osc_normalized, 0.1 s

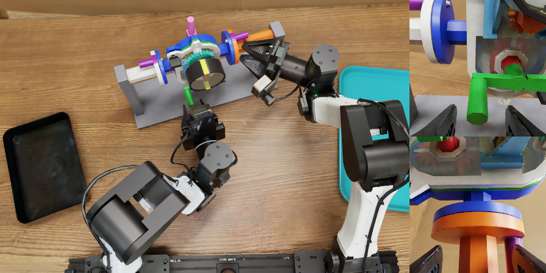R 492 -49 189, 42 91 2, -3 -1 100, 56. L 367 80 153, 96 29 -7, 29 -96 2, 39. Camera 30 42 908, 33 2 -94, -2 -100 -2

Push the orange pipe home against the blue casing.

[0.000, 0.000, 0.000, 0.000, 0.000, 0.000, -0.20, 0.004, 0.003, 0.000, 0.000, 0.000, 0.000, 0.14]
